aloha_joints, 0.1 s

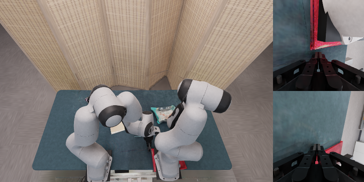R joints -17 16 -14 -168 -37 140 41, 70 -386 20, -70 -9 -70, -69 -14 71, 1. L joints -33 22 -33 -148 -42 149 16, 59 -125 21, -56 -7 -83, -82 -4 56, 1. Camera -170 -10 1159, 57 -2 -82, -3 -100 1
[-0.576, 0.391, -0.580, -2.587, -0.736, 2.599, 0.276, 0.01, -0.293, 0.278, -0.249, -2.935, -0.653, 2.446, 0.721, 0.01]

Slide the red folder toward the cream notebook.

[-0.585, 0.384, -0.578, -2.578, -0.732, 2.591, 0.262, 0.00, -0.290, 0.261, -0.241, -2.948, -0.643, 2.442, 0.721, 0.00]
